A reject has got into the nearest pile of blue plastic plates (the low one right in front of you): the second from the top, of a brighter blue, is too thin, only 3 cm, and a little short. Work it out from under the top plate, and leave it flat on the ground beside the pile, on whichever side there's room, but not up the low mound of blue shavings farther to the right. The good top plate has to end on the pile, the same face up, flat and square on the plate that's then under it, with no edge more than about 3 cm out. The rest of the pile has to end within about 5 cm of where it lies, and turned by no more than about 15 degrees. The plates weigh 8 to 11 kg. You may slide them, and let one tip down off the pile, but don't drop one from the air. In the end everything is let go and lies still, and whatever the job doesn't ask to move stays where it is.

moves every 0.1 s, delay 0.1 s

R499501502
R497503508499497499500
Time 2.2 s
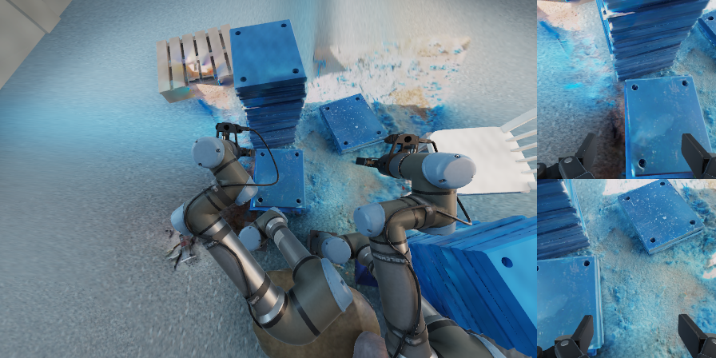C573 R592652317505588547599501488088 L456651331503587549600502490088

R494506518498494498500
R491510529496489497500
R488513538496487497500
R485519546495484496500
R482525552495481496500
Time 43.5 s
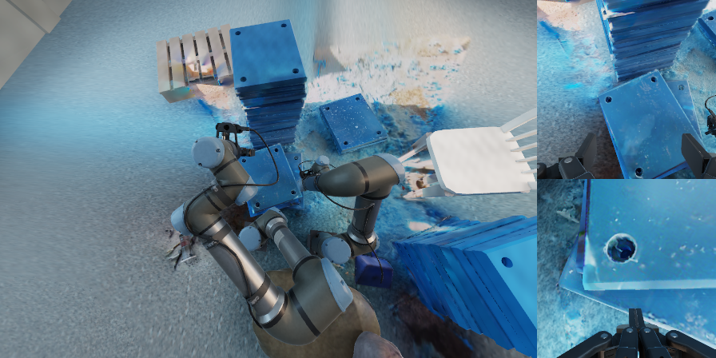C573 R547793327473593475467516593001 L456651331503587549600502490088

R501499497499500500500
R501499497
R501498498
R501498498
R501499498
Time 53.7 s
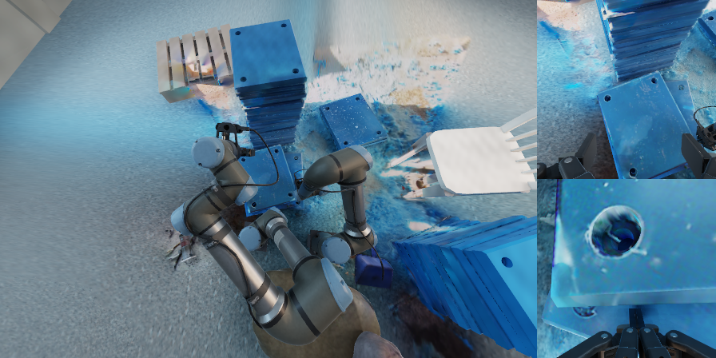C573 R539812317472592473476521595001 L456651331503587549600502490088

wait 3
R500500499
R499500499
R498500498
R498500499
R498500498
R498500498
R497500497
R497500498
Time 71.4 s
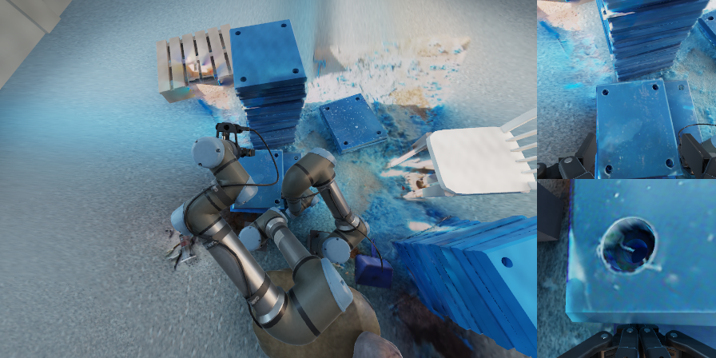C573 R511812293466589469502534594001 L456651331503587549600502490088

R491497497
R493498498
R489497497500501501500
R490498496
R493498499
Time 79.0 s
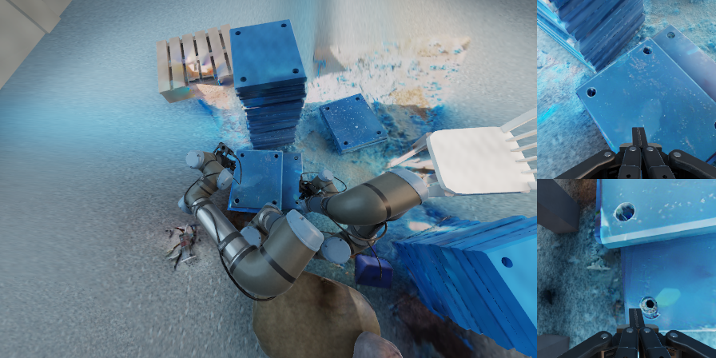C573 R538776300464591478508527596001 L433707341524591534576505435000

R512489504502500500500 L494515503500504501500
R511489504502500500500 L494516503500504500500
R511490504503500500500 L493516503500504500500
R511491504 L493515503499505500500
R511490504502500500500 L494515502499505501500
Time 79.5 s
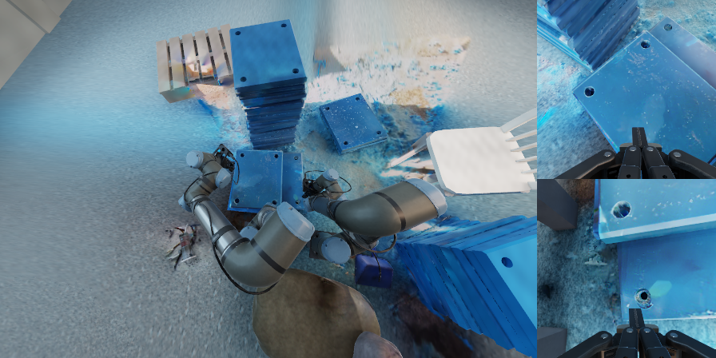C573 R543772302464591481508524597001 L430714343526591532571505430000

R511490505 L494515502499505501500
R511489505502500500500 L494515503500505501500
R511490505502499500500 L494516503500505500500
R511489505503499500500 L494516503500505500500
R512490505 L494516502499504500500
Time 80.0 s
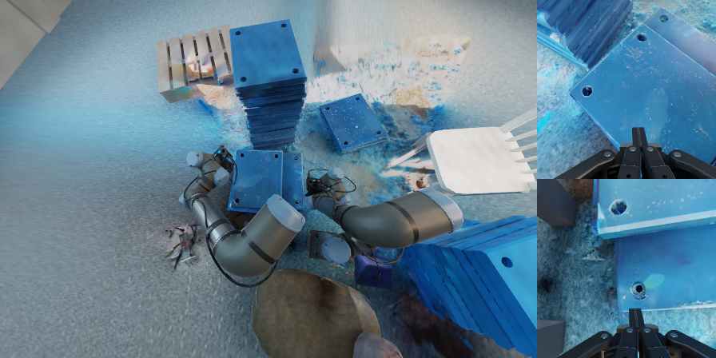C573 R548768304464592483507521597001 L427720344527592530565505424000

R512489505502500500500 L494516502499504500500
R511490505502500501500 L494515502499504501500
R511490505 L493514503500505501500
R511490505502500500500 L493514503500505501500
R511489505502500500500 L493515503500505500500
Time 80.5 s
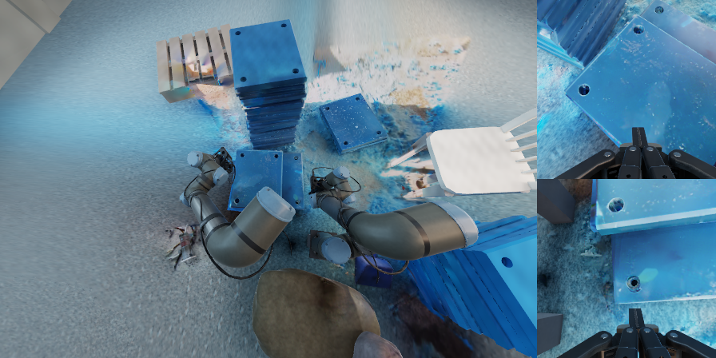C573 R553763306463592485507518598001 L424727345528592527560505420000

R511489504503500500500 L492515503499504500500
R511489505 L492515503499504501500
R511489504502500500500 L493515503499505501500
R511490505 L494515503500505501500
R511490504502500500500 L494515503500505500500
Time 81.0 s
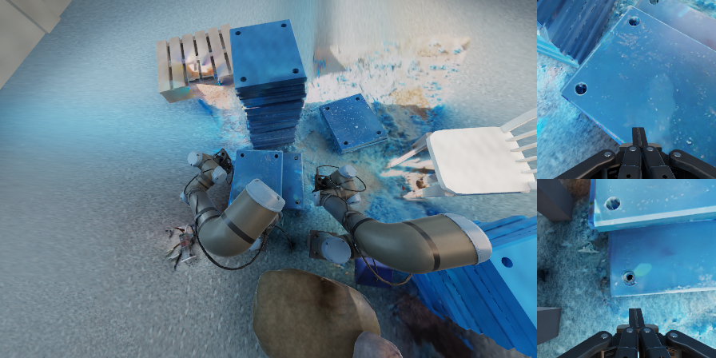C573 R558759307463592488507516599001 L421734346530593524554504416000

R511490505502500500500 L493514503500505501500
R512489505503500500500 L493515503499505501500
R512490505 L492515503499505501500
R511489505502500500500 L493515504500504500500
R511490505502500500500 L493514503500505500500
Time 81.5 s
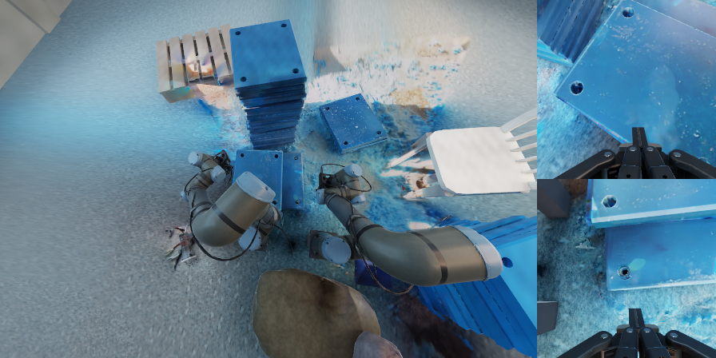C573 R563755309463593491507513599001 L419741347530593521547504412000

R511489505 L493515503500504500500
R512490505502500500500 L493515503499505501500
R511489505502500500500 L493515503500504501500
R511490505503500501500 L493514503500505501500
R511489504 L493515503500505500500
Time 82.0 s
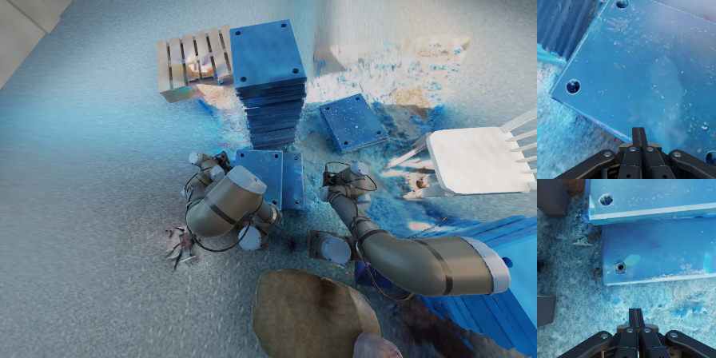C573 R568750311463593494507510599001 L416748348531593518541504409000

R511489504502500500500 L493515503499505500500
R511489505 L493515503499504501500
R512490505502500500500 L493515503499504501500
R512490505502500501500 L493515504500505501500
R511489504503500501500 L493515504500505500500
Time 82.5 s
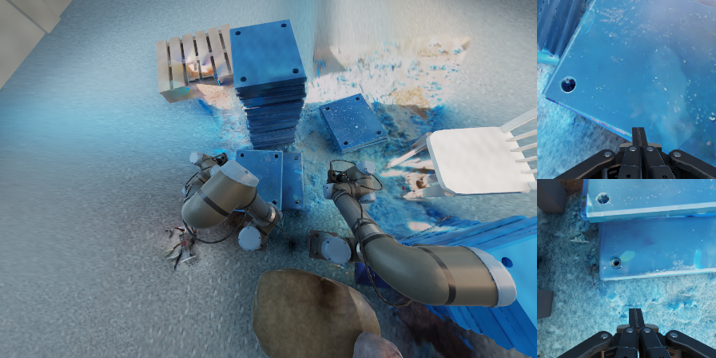C573 R573746313463593496507507600001 L413754349532594515534503406000

R510489505 L494515503500505500500
R511489505502500500500 L494515503499505500500
R511489505 L493515503499505501500
R512489504502500500500 L493515504500505501500
R512489504503500500500 L494515503500505501500
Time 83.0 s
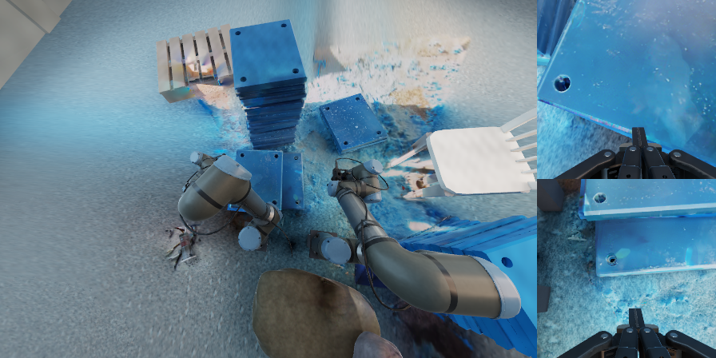C573 R578742315463593499507504600001 L410761351532594512527503404000

R512490505 L494515503500505501500
R511489505 L493515503499504501500
R511489505502500500500 L493516503499504500500
R511490504 L493515503499505500500
R507493503 L494515503500505500500
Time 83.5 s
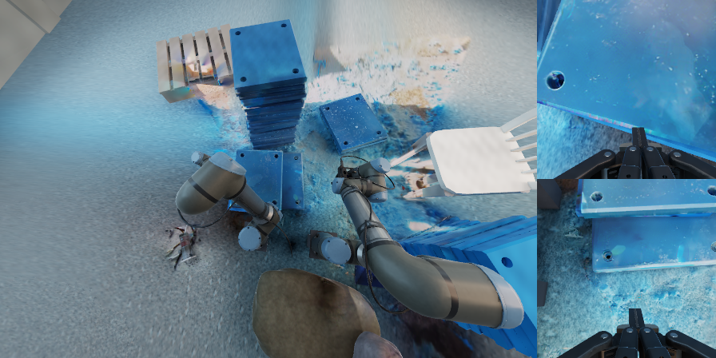C573 R584737317463593502507501600001 L407768352532594509520502402000

R503496502 L494515503500505501500
L494515503500505501500
L493515503499505501500
L493515503499505500500
L493516504499504500500
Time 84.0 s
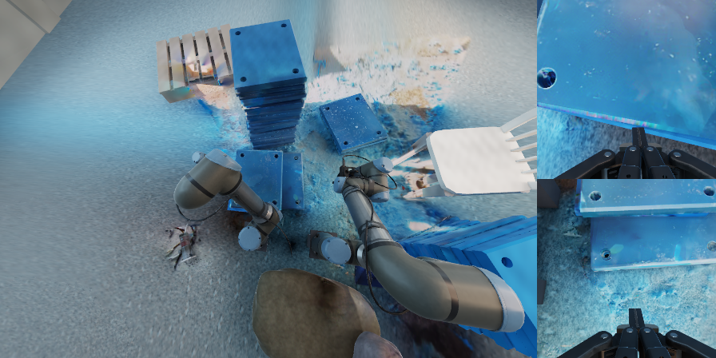C573 R585736317463593502507500600001 L404774353532595506513502401000

L494516503500505500500
L494515503500504501500
L496509502500503501500
L496509502500503501500
L497509502500503500500
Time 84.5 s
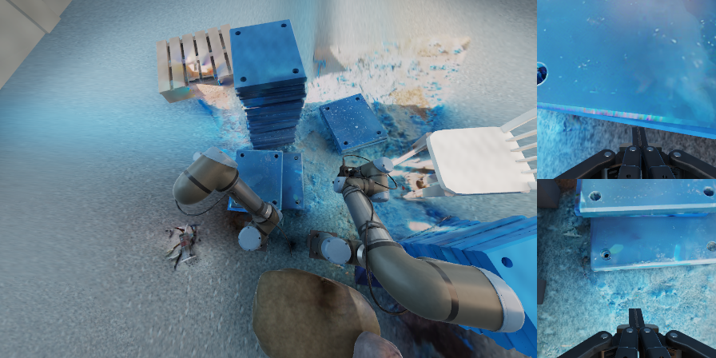C573 R585736317463593502507500600001 L402780354532595503507501400000

L496511503500504500500
L496510503
L496509502499503500500
L496509501
L497507501499503500500
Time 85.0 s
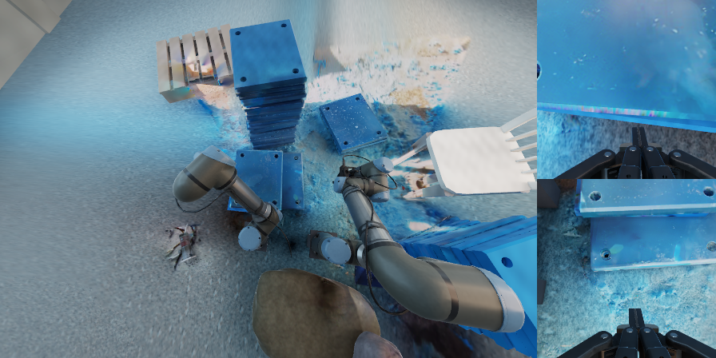C573 R585736317463593502507500600001 L400785355532595502502501400000

L498507501
L497506502500502501500
L498506501500502501500
L498505501
L498504501
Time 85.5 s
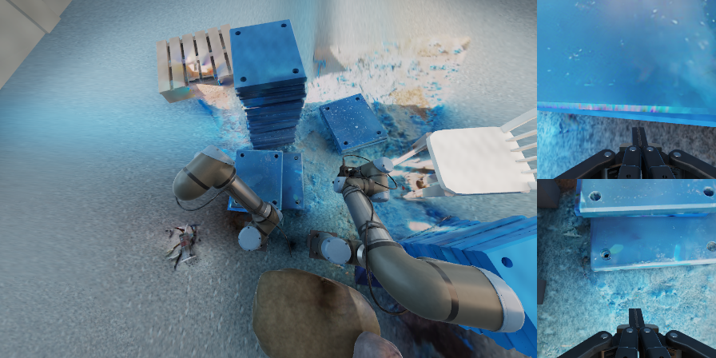C573 R585736317463593502507500600001 L399787355531595500499500400000

L498504502500501500500
L498504501
L499504501
L499503500500501500500
L499503501
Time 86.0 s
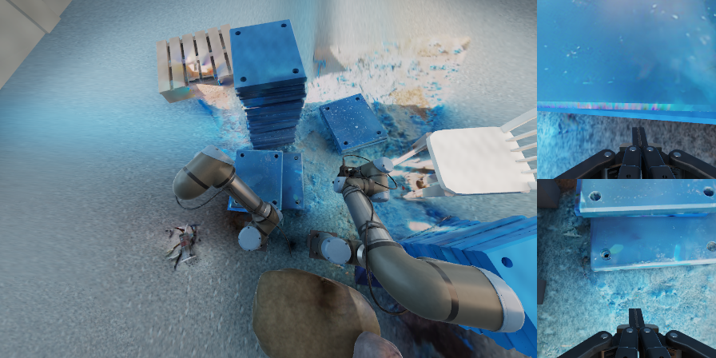C573 R585736317463593502507500600001 L398789355531595500498500400000

L499503501
L499503501500501500500
L499503501
L498503501
L499503501500501500500
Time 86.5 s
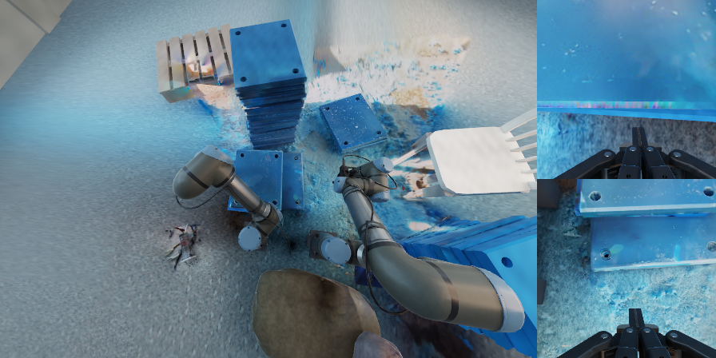C573 R585736317463593502507500600001 L398790356531595499497500400000

L499503501
L499503501
L499503501500501500500
L499502501
hold
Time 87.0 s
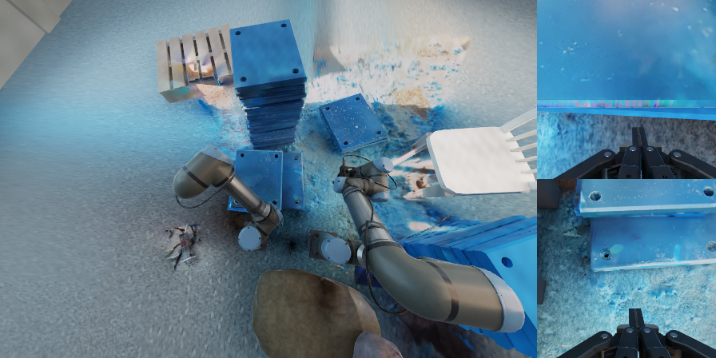C573 R585736317463593502507500600001 L397791356531595499496500400000

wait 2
L500503500
L501507499
L501511499
L502513499
L503514499499501500500
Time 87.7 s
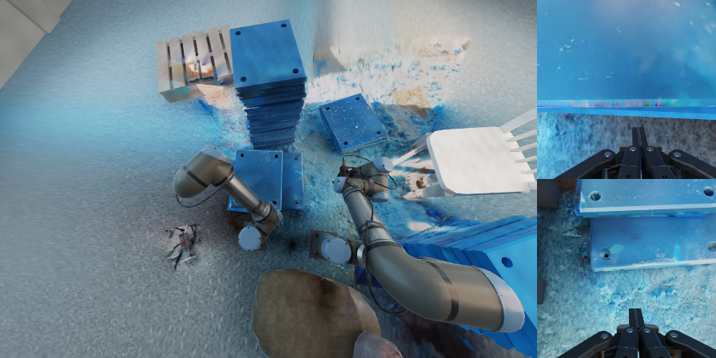C573 R585736317463593502507500600001 L397794356531595499495500400000

L503514499
L503514499
L502514499
L503514499
L503514499
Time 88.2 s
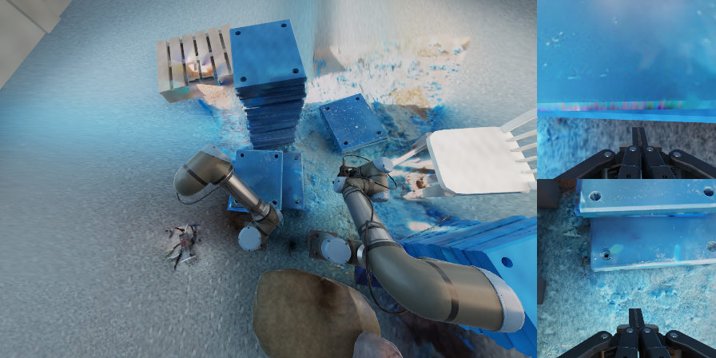C573 R585736317463593502507500600001 L398800356531595498494500400000

L503512499
L503511499
L503507500
L504506499
L505503499
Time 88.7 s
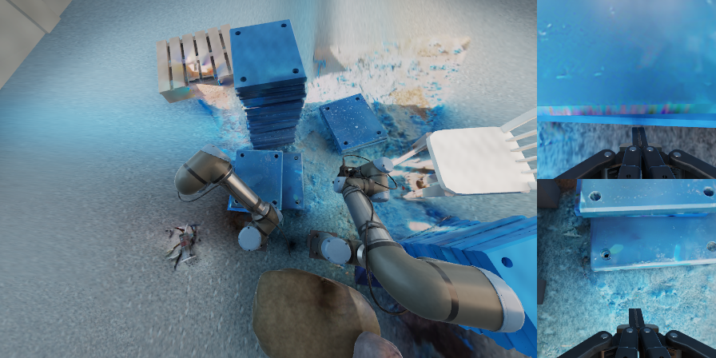C573 R585736317463593502507500600001 L399804355531595498494500400000

L505502499
L505500500
L505500500
L505500500
L504499500
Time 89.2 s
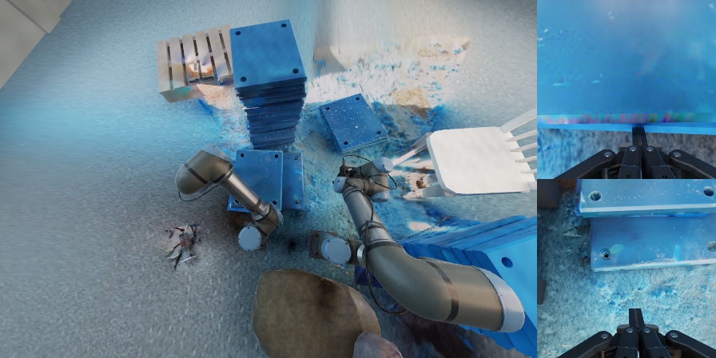C573 R585736317463593502507500600001 L401805355531595498494499400000

L504499500
L504499500
L504499500
L504499500
L504498500
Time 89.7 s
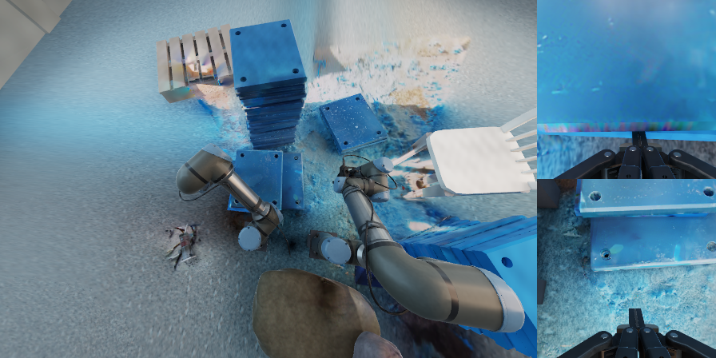C573 R585736317463593502507500600001 L403805355531595498494499400000

L506499500
L508499500
L509500500500501500500
L509499500
L509499500
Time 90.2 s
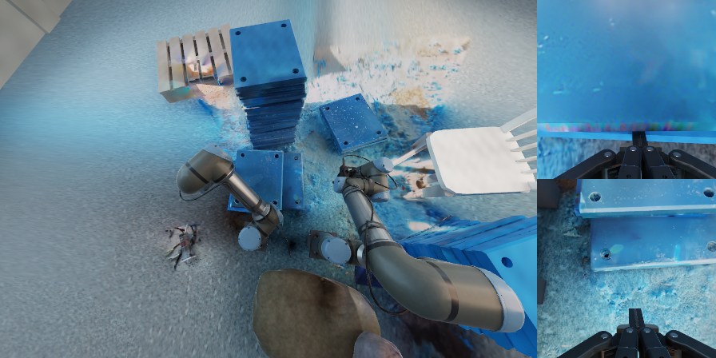C573 R585736317463593502507500600001 L404805355530595498494500400000

L509499500
L510500500
L510500500
L510500499500501499500
L509499499
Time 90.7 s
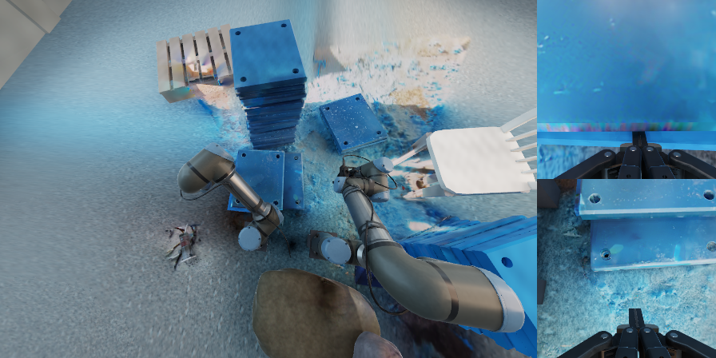C573 R585736317463593502507500600001 L406805356529596498494500400000

L509499499
L510499500
L510500500
L510500500
L509500499499501499500
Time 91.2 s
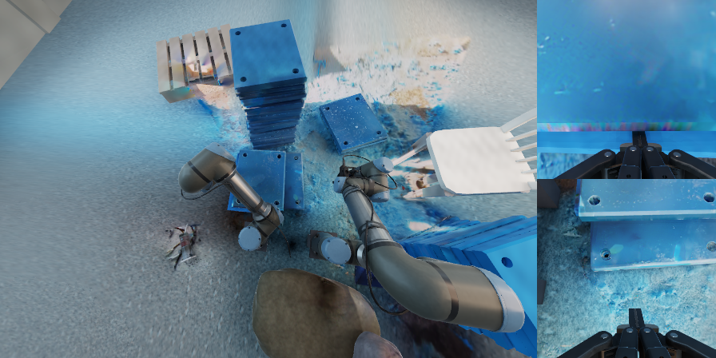C573 R585736317463593502507500600001 L408805356529596498493500400000

L510499499
L510499499
L509499500
L509500500
L509500499
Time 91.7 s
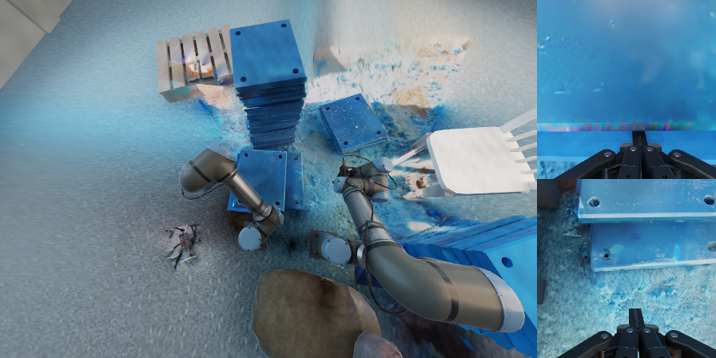C573 R585736317463593502507500600001 L411804356530595497492499400000

L510500499
L510499499500501499500
L510500499
L509500499
L509500499
